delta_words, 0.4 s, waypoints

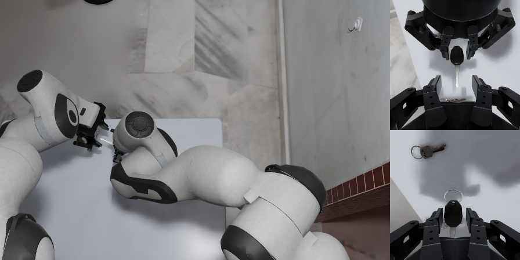R -238 1129 318, -33 94 10, -29 0 -96, 35. L -292 1080 340, 28 96 -10, -31 -1 -95, 47. Camera 1239, 0 95 31, 100 0 0

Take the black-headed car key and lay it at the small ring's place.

R right 0 tipaway 0 close 35 L right 8 down 34 near 6 tipaway 1 close 17
